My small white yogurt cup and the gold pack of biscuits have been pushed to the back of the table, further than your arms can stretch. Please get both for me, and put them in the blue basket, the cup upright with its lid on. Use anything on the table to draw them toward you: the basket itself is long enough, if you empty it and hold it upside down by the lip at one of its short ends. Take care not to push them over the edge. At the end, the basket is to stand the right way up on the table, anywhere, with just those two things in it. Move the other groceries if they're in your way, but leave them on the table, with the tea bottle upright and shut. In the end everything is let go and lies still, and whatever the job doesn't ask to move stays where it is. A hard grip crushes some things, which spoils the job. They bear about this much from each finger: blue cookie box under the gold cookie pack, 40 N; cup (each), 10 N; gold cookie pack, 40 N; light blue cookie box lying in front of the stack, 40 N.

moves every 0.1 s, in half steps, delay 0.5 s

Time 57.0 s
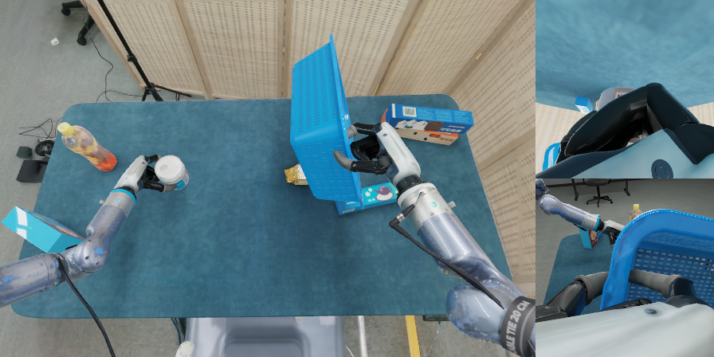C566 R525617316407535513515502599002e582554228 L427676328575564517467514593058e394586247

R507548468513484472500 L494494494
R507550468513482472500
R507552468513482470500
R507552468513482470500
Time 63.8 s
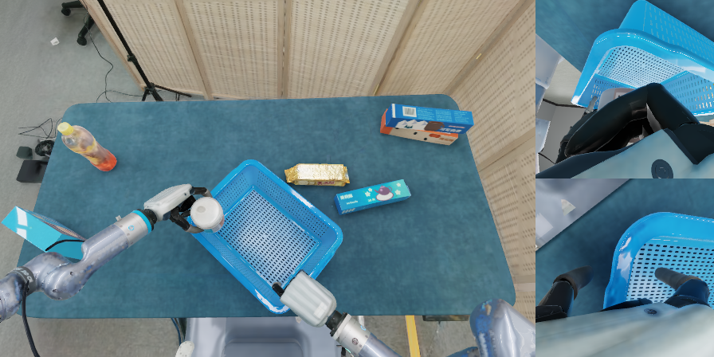C566 R508692258481596519419474552062e585617239 L457672300570564469529514595057e384587238

R514462540503512503500 L549502476502524499500
R515470558504518505500 L551502475500526500500
R515470567504518505500 L554502474503528501500
R515472567503518503500 L555498476502526499500
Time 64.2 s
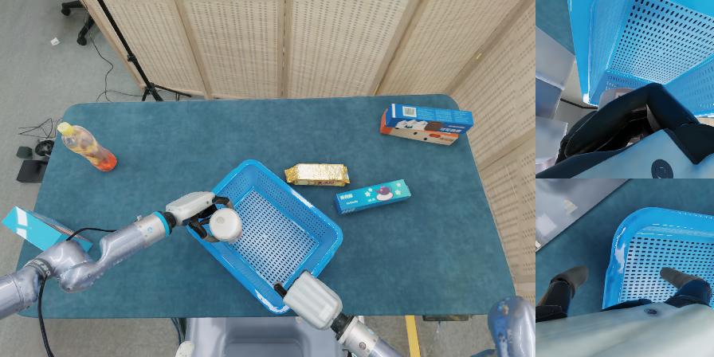C566 R510681259481596520420473553081e587610240 L469673293562564455548515587057e388589242

R515470567504518505500 L553498475500526500500
R514470567504518505500 L553498475503528501500
R516474569503520503500 L553498475503528501500
R516478569501520504500 L553498475500526500500
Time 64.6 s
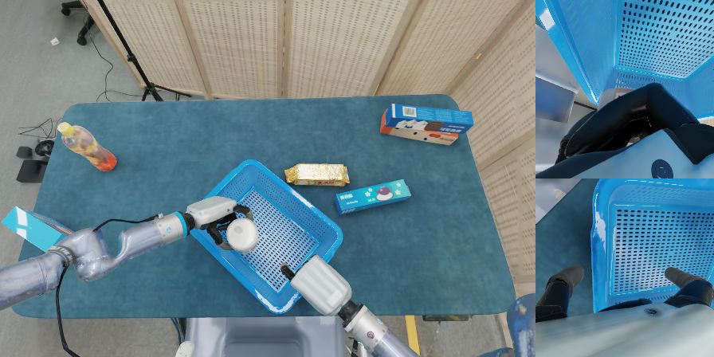C566 R513675269481595524426470561082e588604240 L479673288554564445562514577057e396587249

R514480567501520504500 L553498477502526499500
R515486571499520503500 L546498479502522499500
R515494571496522501500 L536500483500518500500
R515496571496522501500 L531500485500518500500
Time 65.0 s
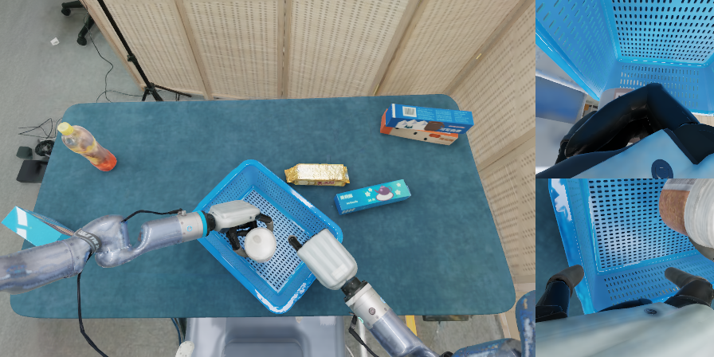C566 R516669283482594529436467569082e587600242 L489673283543564436575514564057e407585255

R512506568494522500500 L518500491502510499500
R512514568491522499500 L508500497
R508516565491522499500
R508522563489522500500
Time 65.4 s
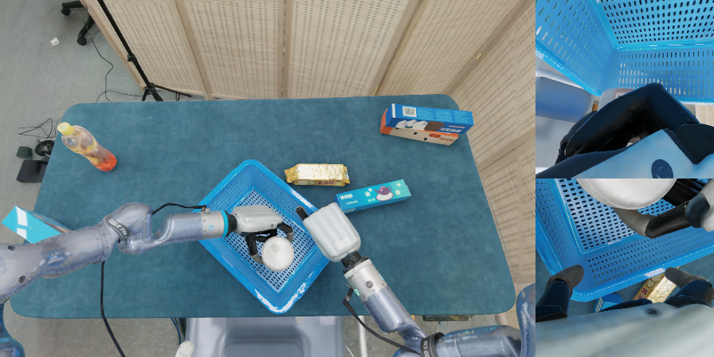C566 R520667297485594530449467579083e584597245 L498672279533564430584514552057e416585259

R506532559485520501500e470506517
R506530551487518498500
R506532551487520498500
R504538554485520499500
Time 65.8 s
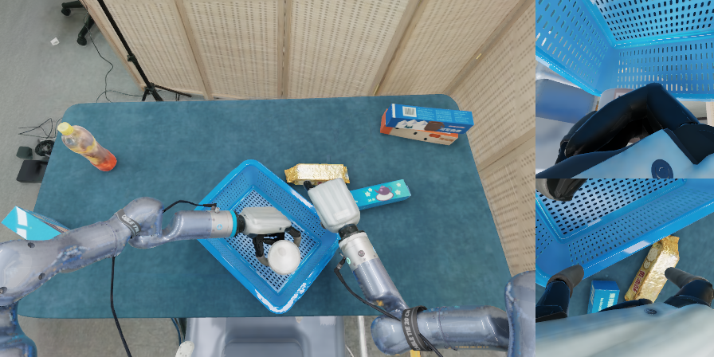C566 R523669310490596528460471587083e580596248 L500673278529565429586514549057e419585260

R504534547485518499500
R501532544485516499500
R500530542487516500500
R500526536489514500500
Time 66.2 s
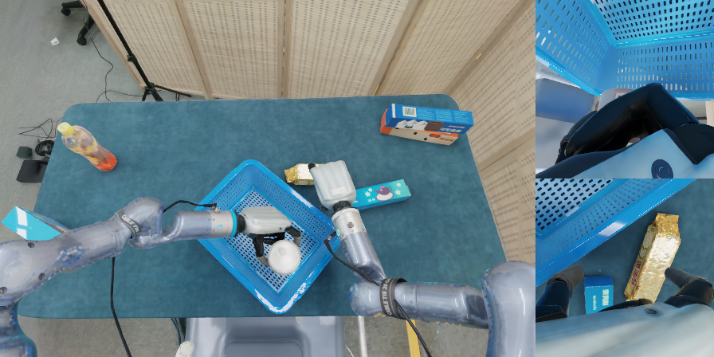C566 R526675322495598520474479594083e574597252 L500672278530564429586514549057e419585260

R499522528491510499500
R496512518494506500500
R497510514494506502500
R497510514496506501500
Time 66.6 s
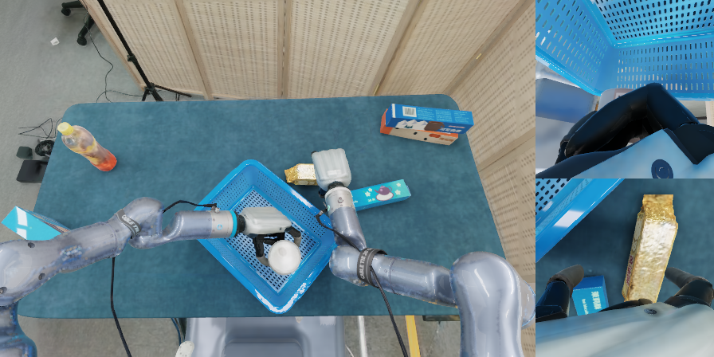C566 R528682332498599510487490599083e565599256 L501672278530564429586514549057e419585260

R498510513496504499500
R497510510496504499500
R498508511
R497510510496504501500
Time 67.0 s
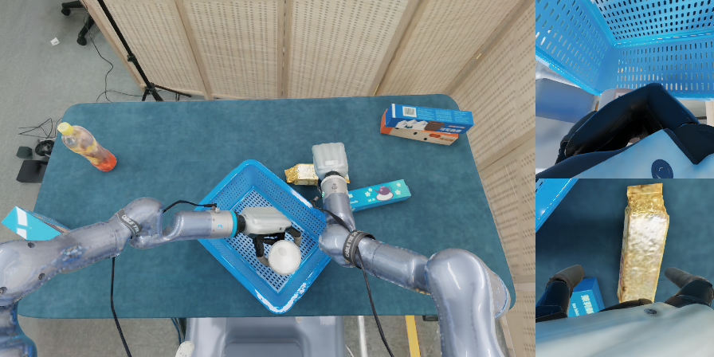C566 R529686338500600504495496600083e559600257 L501672278530564429586514549057e419585260

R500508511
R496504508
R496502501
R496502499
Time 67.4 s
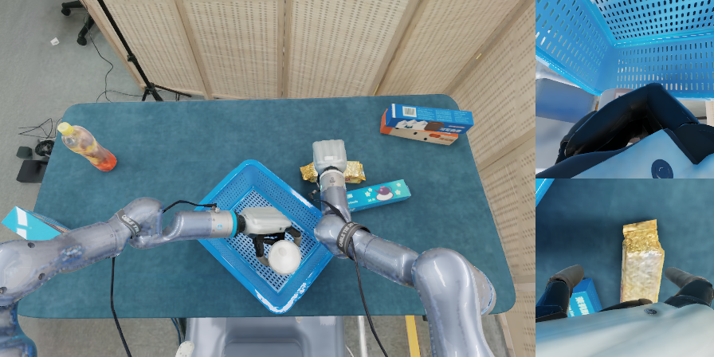C566 R529688341500600502498498600083e556602258 L501672278530564429586514549057e419585260

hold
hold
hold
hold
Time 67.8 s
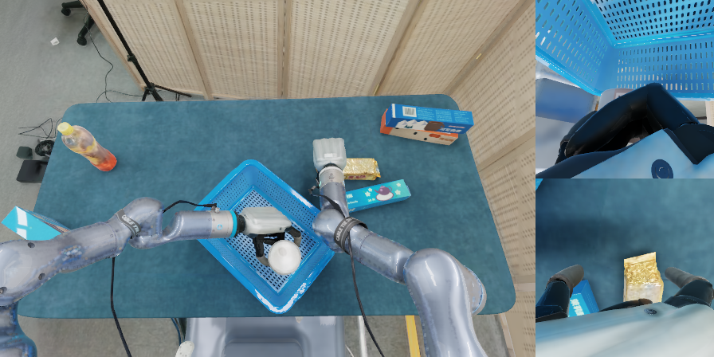C566 R530689342500600501499499600083e554603258 L501672278530564429586514549057e419585260

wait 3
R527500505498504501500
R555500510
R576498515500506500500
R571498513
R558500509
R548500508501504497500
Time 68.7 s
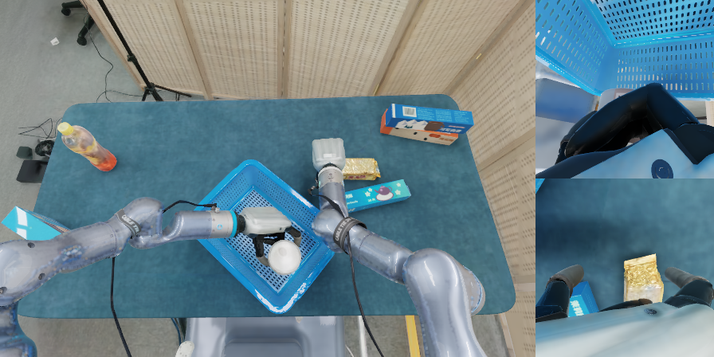C566 R530689342499600500499500600083e556603258 L501672278530564429586514549057e419585260

R534500505
R525500504
R527502503
R529500503
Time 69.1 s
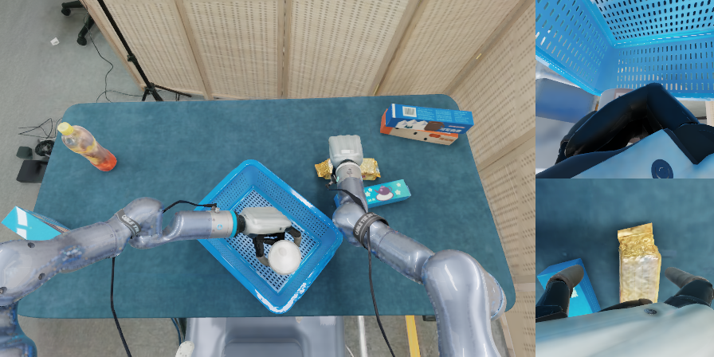C566 R543689345499600500502500600083e560602257 L501672278530564429586514549057e419585260

R524500502
R520500503
R520500501
R520500501
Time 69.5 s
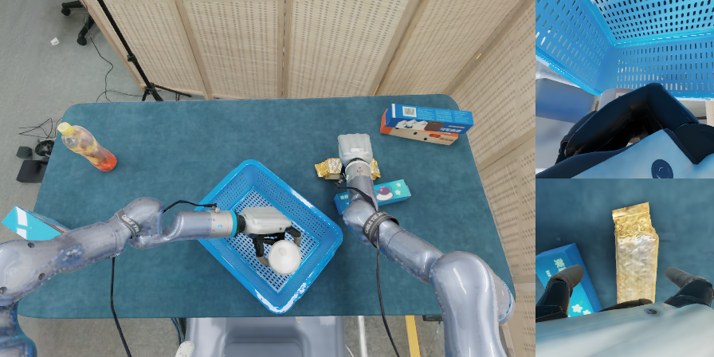C566 R547689346500600500503500600083e563603256 L501672278530564429586514549057e419585260

R518500502
R513500502
R508500499
R506498500
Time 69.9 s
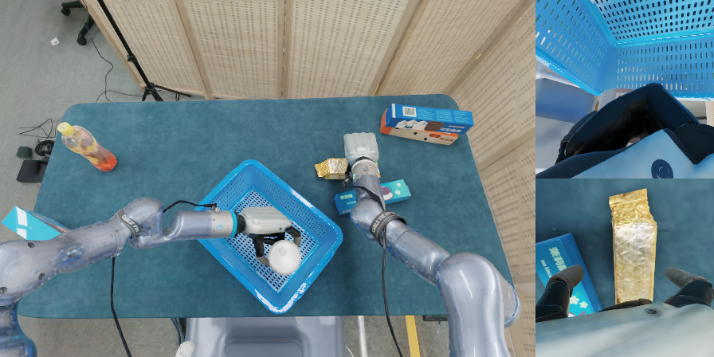C566 R551689346500600500503500600083e564603255 L501672278530564429586514549057e419585260

R504498501
R504500499
R504500499
hold
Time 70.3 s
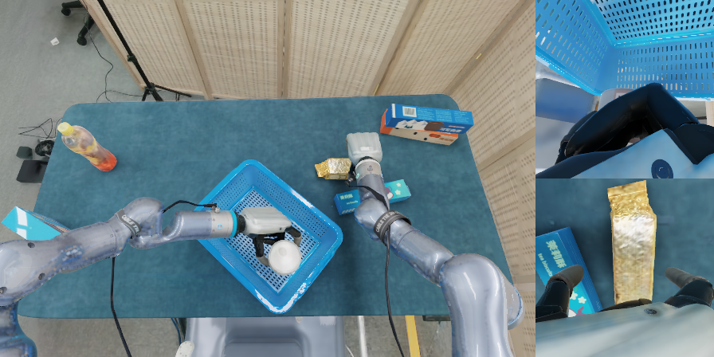C566 R552689346500600500503500600083e565603255 L501672278530564429586514549057e419585260

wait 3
R501522508 L499528503
R502544516500496500500 L497558503
R497556510498494501500 L494574502
R497554503 L496576501
